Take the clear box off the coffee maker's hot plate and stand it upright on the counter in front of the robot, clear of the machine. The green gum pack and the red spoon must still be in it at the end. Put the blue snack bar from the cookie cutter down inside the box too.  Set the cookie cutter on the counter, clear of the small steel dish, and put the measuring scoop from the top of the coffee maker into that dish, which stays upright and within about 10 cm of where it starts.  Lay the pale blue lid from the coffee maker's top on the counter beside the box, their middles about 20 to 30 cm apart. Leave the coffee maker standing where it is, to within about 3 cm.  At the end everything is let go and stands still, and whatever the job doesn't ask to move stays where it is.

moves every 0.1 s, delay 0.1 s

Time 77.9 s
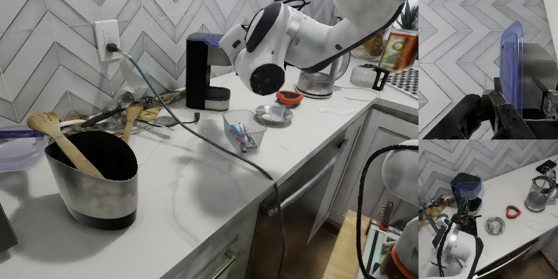C532 R523554467493504600500600496039e573498314

R495504514
R495504513
R496503512
R497503512
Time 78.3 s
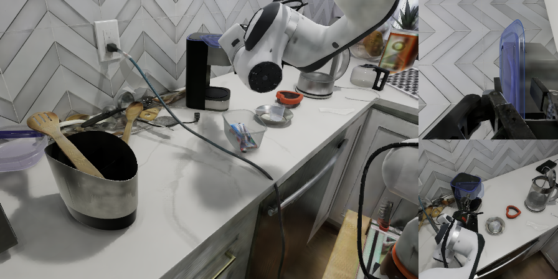C532 R522554471493504600498600495039e575496320

R497503512
R497504510
R497504507
R498504504
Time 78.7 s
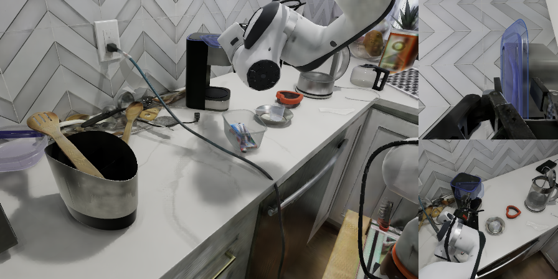C532 R521554474493504600498600495039e576495324

R498503502
R498503501499500497500
R499502500
hold
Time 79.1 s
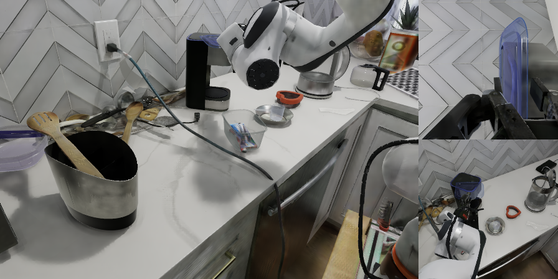C532 R521555475492505600499600495039e577495326

hold
hold
hold
hold
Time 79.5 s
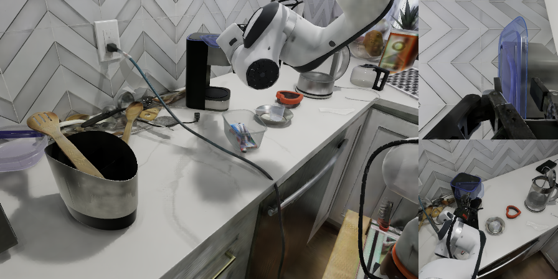C532 R521555475492506600501600494039e578494326

R501500500500501500460
R501500500500501500460
R501500500500501501464
R500500500500500501473
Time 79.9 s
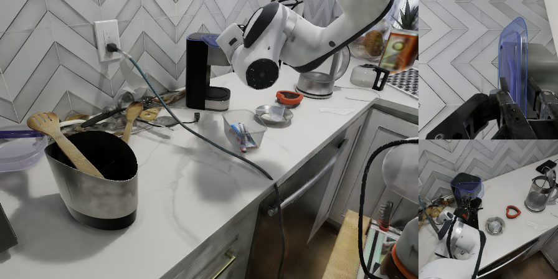C532 R521555475493506600501600494021e578494326

R500500500500500500483
R500501499500500500491
R500501499500500500491
R500501499500500500491
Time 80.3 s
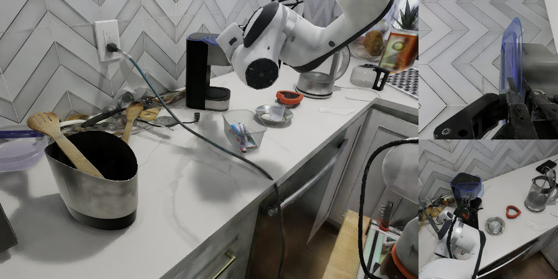C532 R521555475493505600500600495008e578495326

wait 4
R499491492
R498481485
R497480481
R497480480
R498483481
